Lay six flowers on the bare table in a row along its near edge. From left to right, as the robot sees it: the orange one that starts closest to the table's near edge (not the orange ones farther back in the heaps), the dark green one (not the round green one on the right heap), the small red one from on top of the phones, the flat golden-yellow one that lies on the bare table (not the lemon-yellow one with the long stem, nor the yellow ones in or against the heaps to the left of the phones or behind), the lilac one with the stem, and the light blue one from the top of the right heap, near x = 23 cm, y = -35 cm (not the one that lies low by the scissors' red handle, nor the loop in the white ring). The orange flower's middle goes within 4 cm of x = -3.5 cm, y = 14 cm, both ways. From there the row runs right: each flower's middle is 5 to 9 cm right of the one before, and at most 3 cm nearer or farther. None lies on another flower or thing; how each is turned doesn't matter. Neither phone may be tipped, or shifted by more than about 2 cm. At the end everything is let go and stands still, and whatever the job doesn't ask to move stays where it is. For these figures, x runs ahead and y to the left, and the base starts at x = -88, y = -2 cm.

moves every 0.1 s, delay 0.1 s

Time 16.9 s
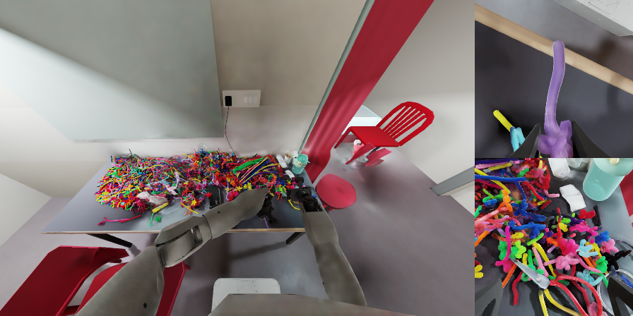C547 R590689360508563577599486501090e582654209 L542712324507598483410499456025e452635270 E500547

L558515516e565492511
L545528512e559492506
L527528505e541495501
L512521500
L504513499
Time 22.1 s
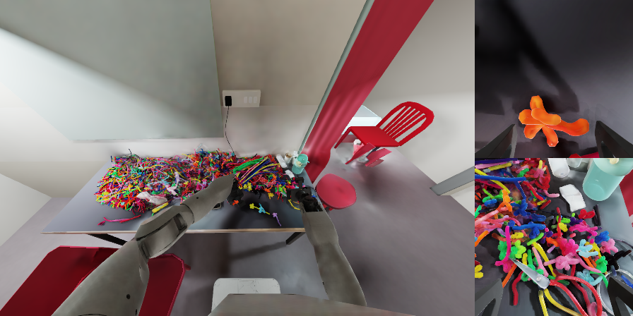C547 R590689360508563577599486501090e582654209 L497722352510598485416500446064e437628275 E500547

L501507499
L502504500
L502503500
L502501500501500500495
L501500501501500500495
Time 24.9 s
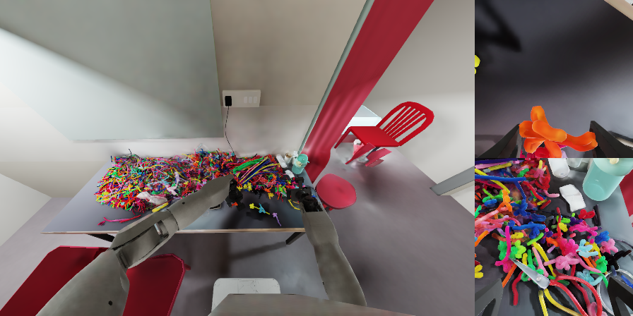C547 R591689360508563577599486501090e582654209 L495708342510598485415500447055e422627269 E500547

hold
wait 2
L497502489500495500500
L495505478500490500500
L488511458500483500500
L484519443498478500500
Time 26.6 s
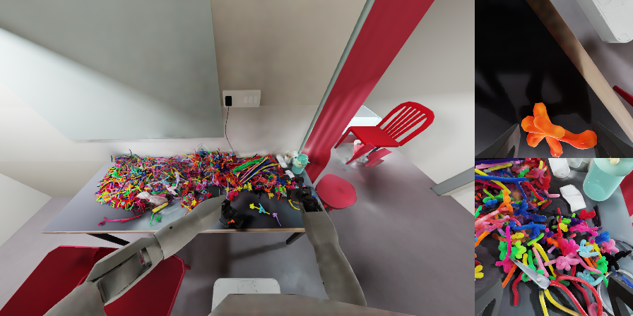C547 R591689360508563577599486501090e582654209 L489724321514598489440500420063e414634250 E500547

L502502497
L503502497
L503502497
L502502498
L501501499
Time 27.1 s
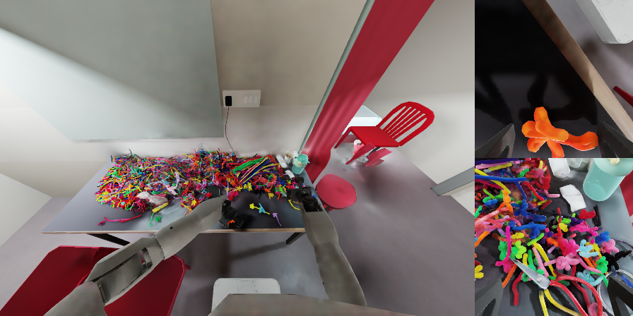C547 R591689360508563577599486501090e582654209 L489724321514598489440500420068e414634250 E500547

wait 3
L499493500
L498486501
L493470504500500500495
L488457508500499500495
L464461512501493501492
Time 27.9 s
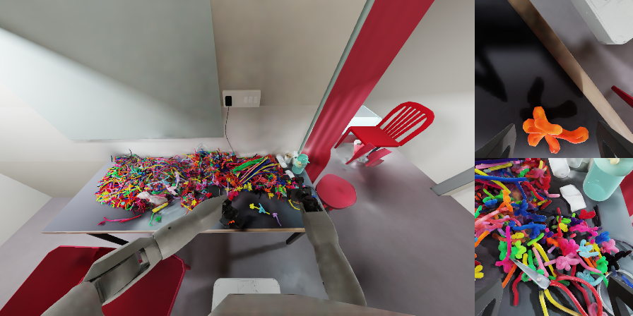C547 R591689360508563577599486501090e582654209 L490718319514598488438499421065e411632249 E500547

L444471512502487502492
L430486505501484503492
L425498499500483504492
L429501497499484503492
L430499498499484503494
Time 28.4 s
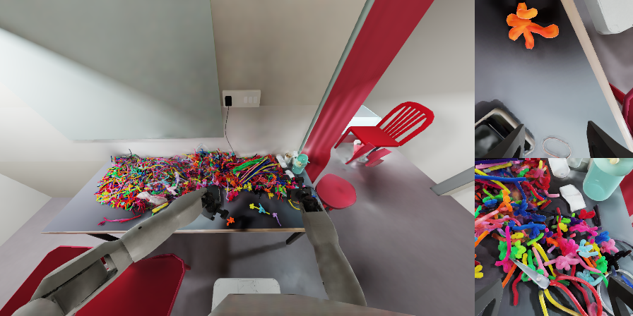C547 R591689360508563577599486501090e582654209 L464707324513599493458499409049e395623243 E500547

L430497502500484503500
L429497502501483503500
L429497503501483504500
L429499499500484504500
L430498500500484503500
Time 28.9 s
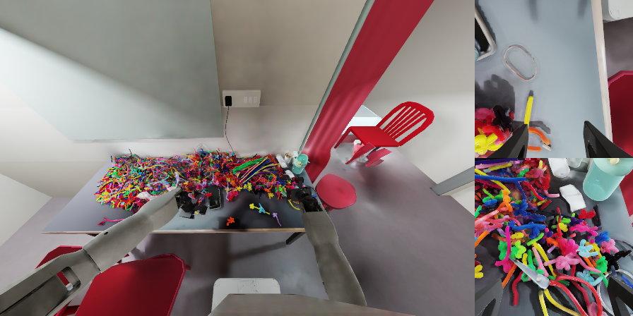C547 R591689360508563577599486501090e582654209 L432706324511599497484499401045e383614234 E500547

L430496501500484503500
L429496501500483503500
L430496501500483503500e489488487
L430497501500484503500e491490489
L432498499500484503500
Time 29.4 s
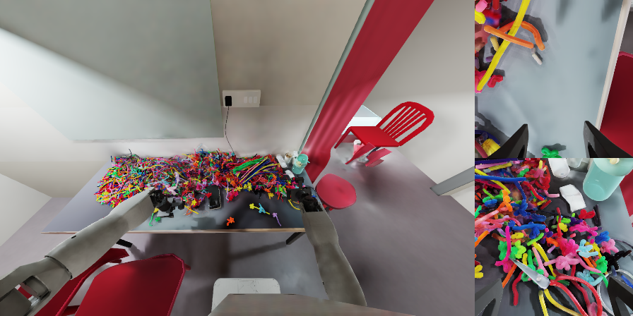C547 R591689360508563577599486501090e582654209 L400704326508600500512499401045e376607228 E500547

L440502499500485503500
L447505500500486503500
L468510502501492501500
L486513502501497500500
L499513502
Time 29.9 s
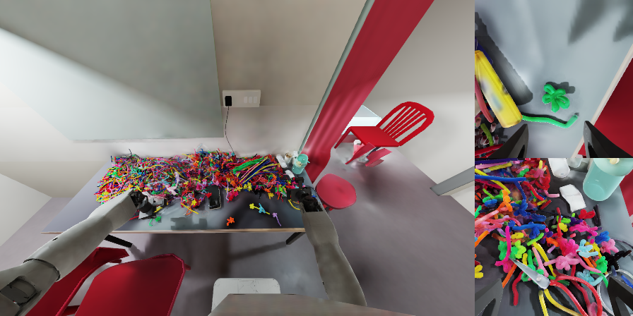C547 R591689360508563577599486501090e582654209 L374707325503600501533500405045e375605227 E500547

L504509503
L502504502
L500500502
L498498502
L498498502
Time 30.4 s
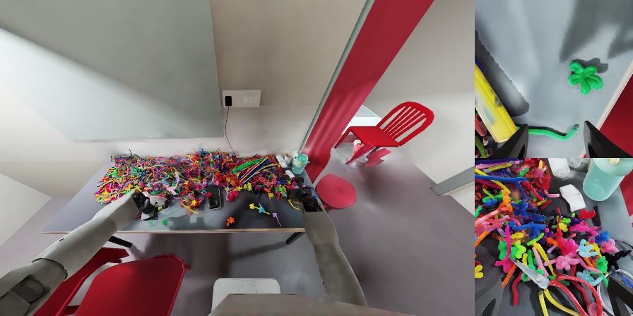C547 R591689360508563577599486501090e582654209 L376711325504600501533500405045e377608227 E500547

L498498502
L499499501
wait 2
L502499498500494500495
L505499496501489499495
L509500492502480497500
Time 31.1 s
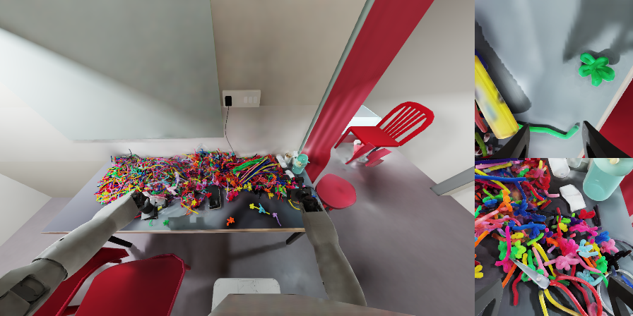C547 R591689360508563577599486501090e582654209 L375710325504600502537501407042e377608226 E500547

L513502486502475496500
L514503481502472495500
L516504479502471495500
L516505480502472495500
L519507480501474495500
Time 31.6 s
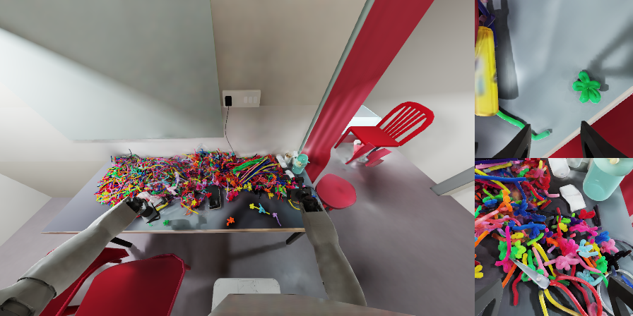C547 R591689360508563577599486501090e582654209 L379708322506599512574503433041e377610217 E500547

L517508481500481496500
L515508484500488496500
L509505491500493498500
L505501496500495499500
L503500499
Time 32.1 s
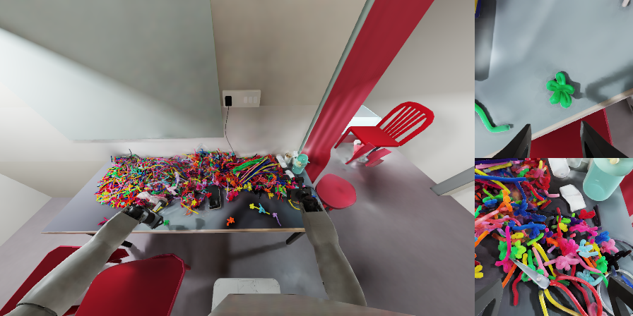C547 R591689360508563577599486501090e582654209 L384711316507599515589500455041e381616207 E500547

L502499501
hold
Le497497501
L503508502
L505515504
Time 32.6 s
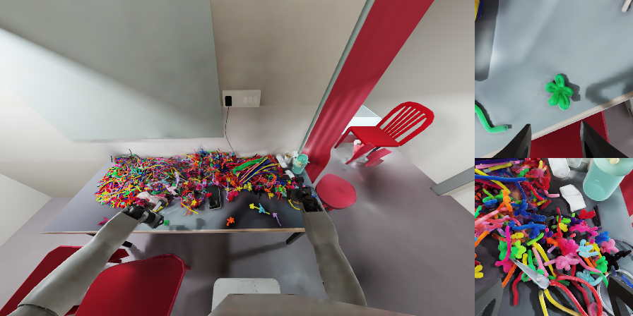C547 R591689360508563577599486501090e582654209 L385711316508598516590500456041e382618207 E500547

L505523507
L506531507
L507527505
L505519504
L502511504
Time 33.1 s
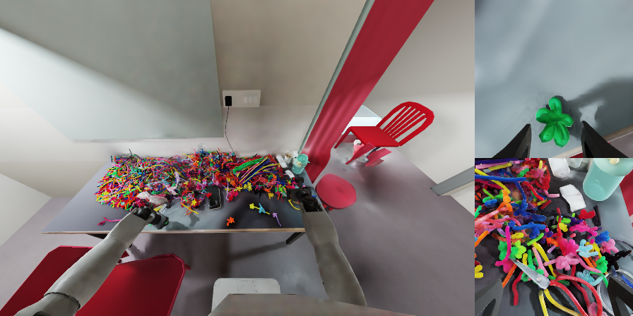C547 R591689360508563577599486501090e582654209 L387722318508599515590499456041e387623212 E500547

L500507504
L499504502501500500495
L502503499500500500495
L502502499500500500492
L502501500500500500492
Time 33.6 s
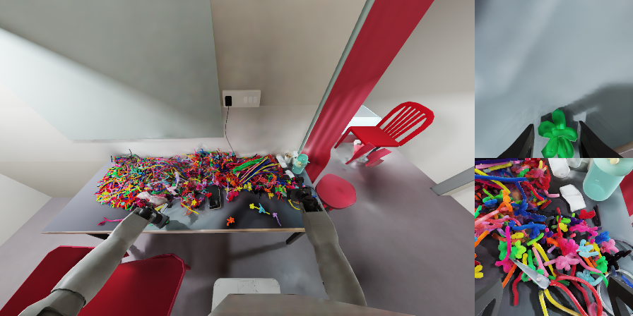C547 R591689360508563577599486501090e582654209 L387724320508598516590500456035e388624213 E500547

L502501499500500500492
L501502499500500500492
L501502499500500500492
L501501500500500500492
L502501499499501499495
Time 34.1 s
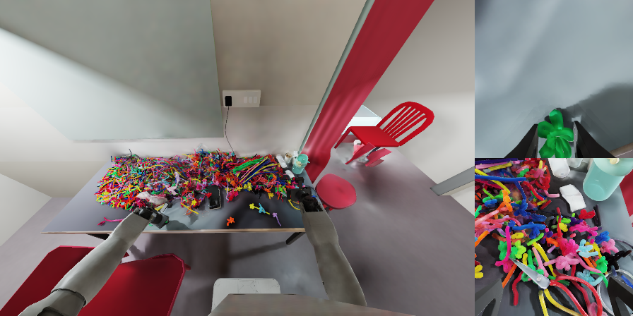C547 R591689360508563577599486501090e582654209 L387724320507598517590501456029e388624213 E500547

L501501499499501499506
L499494497
L498485497
L500471494
L503456496
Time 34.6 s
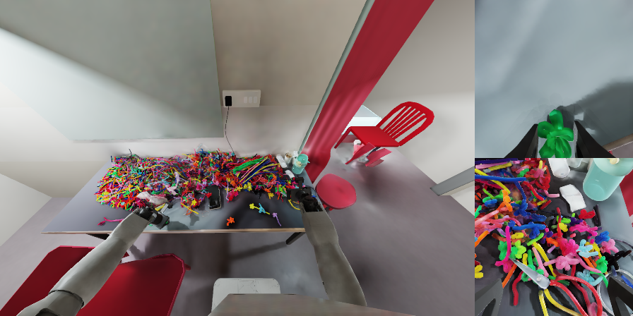C547 R591689360508563577599486501090e582654209 L388722319508598515590499456029e387623212 E500547

L522458502
L541469505
L544482505e479474515
L534485503
L499482513503500503500
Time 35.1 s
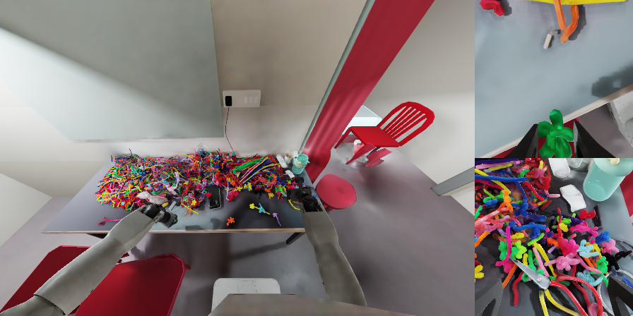C547 R591689360508563577599486501090e582654209 L408710316512598513589495455029e380615211 E500547

L488483516503499503500
L494493506
L499498501
hold
hold
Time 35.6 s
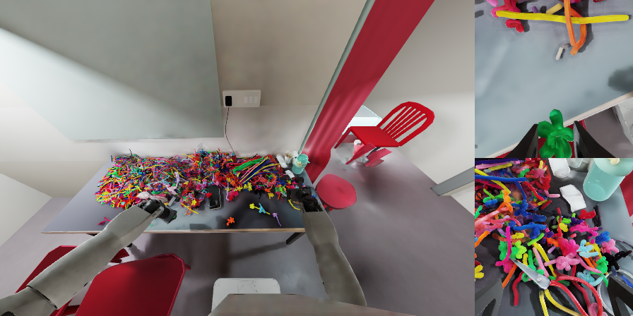C547 R591689360508563577599486501090e582654209 L405704321508598516590500456029e377610215 E500547

hold
L512500501500504500500
L525501500500507500500
L544502501500512500500
L558499506501515500500
L567497509502517499500
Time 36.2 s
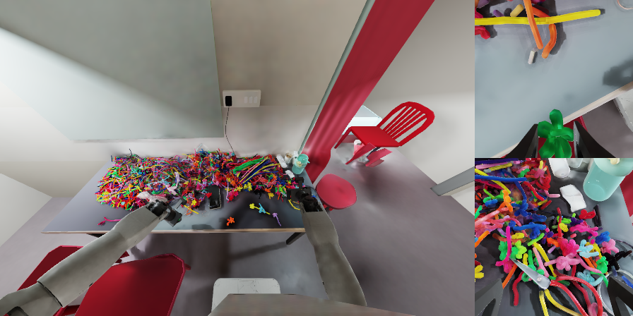C547 R591689360508563577599486501090e582654209 L416708318509599513584500446029e377611218 E500547

L568495512502517499500
L569495513502517499500
L572496512502518499500e513503544
L579497512502521500500e518504550
L588498512502523499500e524506557
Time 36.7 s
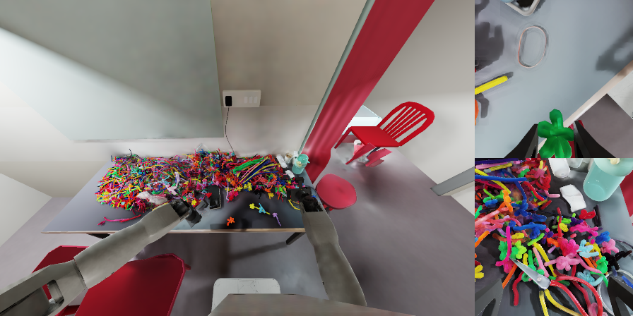C547 R591689360508563577599486501090e582654209 L443709318513599510569499427029e381612231 E500547

L596497511502525499500e530507562
L601497511502526499500e536508566
L606497511502527499500e544510568
L609497511502528499500e551511570
L610498512502529499500e557510570
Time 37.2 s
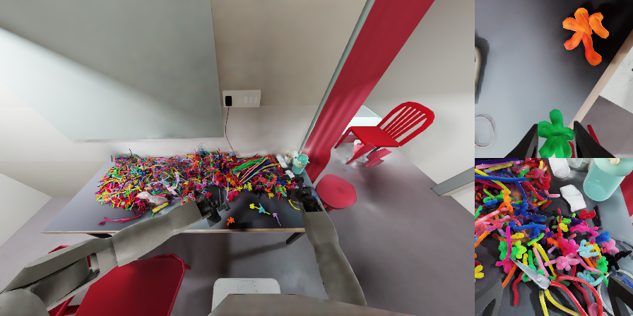C547 R591689360508563577599486501090e582654209 L472711319516599506547498412029e390615248 E500547

L607498512502528499500e562509568
L589511512503523499500e560510555
L572524510502518499500e556512542
L544528507501511500500e542512524
L522526503501505500500e526511510
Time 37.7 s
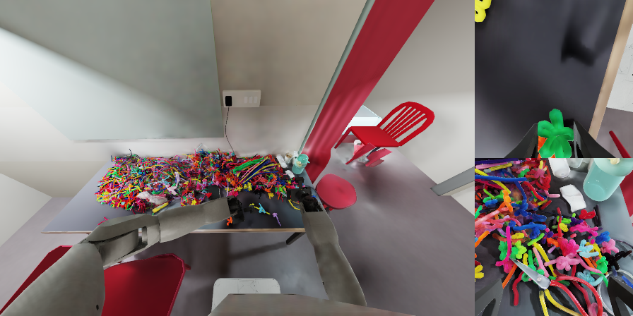C547 R591689360508563577599486501090e582654209 L506716323518598503518500402029e409619268 E500547

L507517500
L498511500
L498505502500500501514
L500502500500500500514
L502500500500500500510
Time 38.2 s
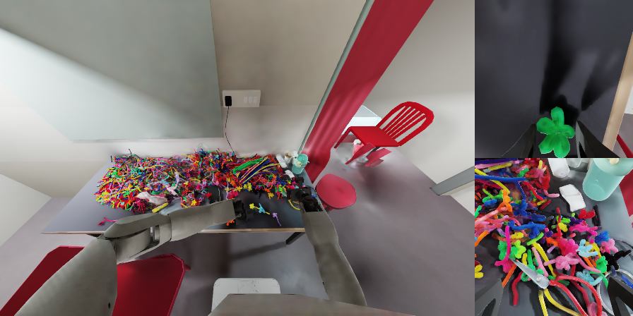C547 R590689360508563577599486501090e582654209 L509723323517598503516500401037e416622270 E500547

hold
hold
hold
hold
hold
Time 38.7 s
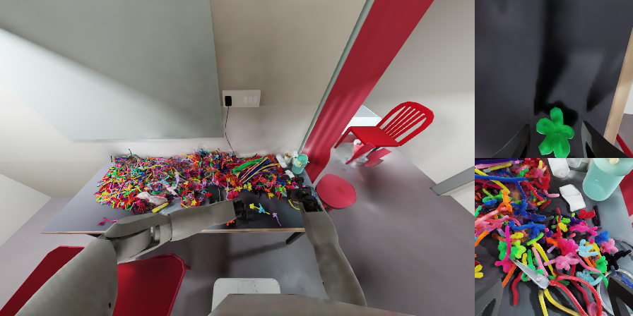C547 R590689360508563577599486501090e582654209 L509723322518598503515500401042e415622271 E500547

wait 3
L498493500
L497486500
L492471501500500500495
L487458503500500500495
L469459518501497500493
L454467531502494500500
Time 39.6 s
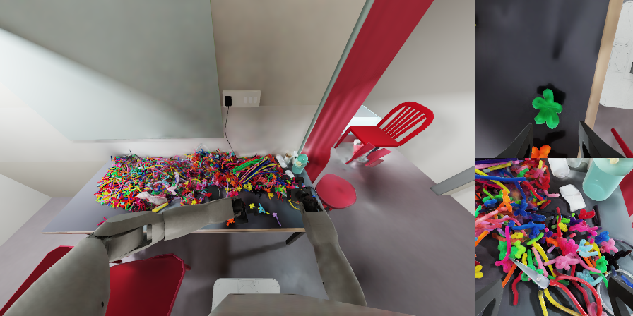C547 R590689360508563577599486501090e582654209 L507712321518598501515499401037e410618271 E500547

L442479537501492500500
L439487537500492500500
L441490538501492500500
L443489539501492500500
L443488538501492499500
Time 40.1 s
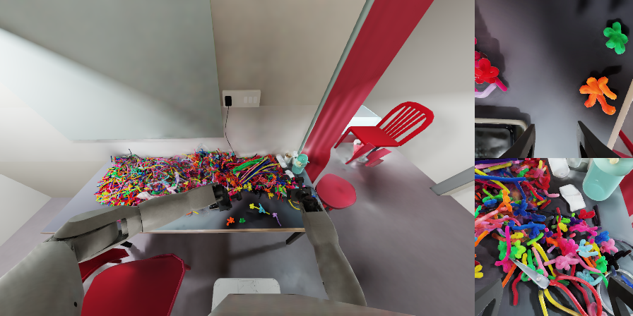C547 R591689360508563577599486501090e582654209 L483703337519598505526500403034e397607269 E500547

L442488539501492499500
L441488538501492500500
L442488539501492500500
L450492535501493499500
L457497532501493500500
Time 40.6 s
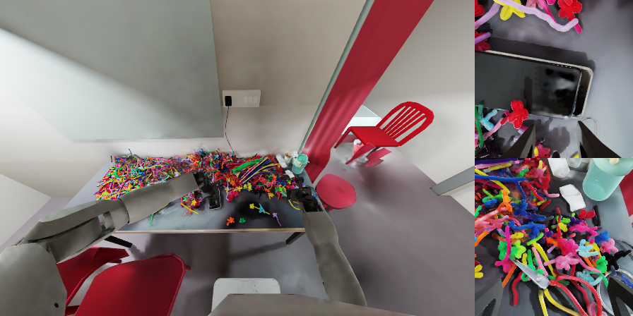C547 R591689360508563577599486501090e582654209 L456699355519598508537500407034e392601269 E500547

L475506519500496500500
L490512510
L502512503
L508510499
L505506498
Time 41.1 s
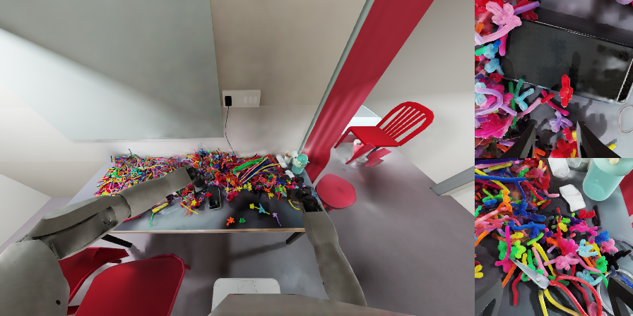C547 R591689360508563577599486501090e582654209 L446701364518598510543501410034e393600271 E500547

L501503499
hold
hold
hold
hold
